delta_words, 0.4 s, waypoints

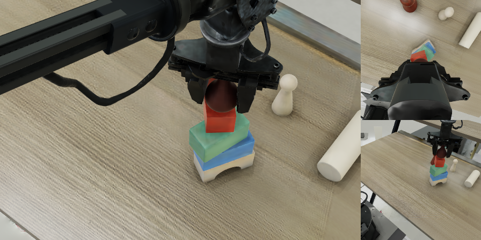R 39 442 311, 3 100 4, 97 -2 -25, 31. Camera 584, 0 85 53, 100 0 0

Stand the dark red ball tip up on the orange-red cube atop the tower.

R down 6 near 1 tipaway 0 close 31
